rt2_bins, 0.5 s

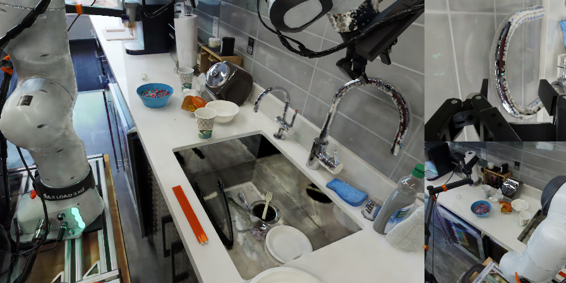R 733 -170 586, 70 -4 -72, -71 3 -70, 60. Camera 116 -611 798, 34 75 -57, 93 -37 6

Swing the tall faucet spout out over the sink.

0 141 130 126 129 126 144 83
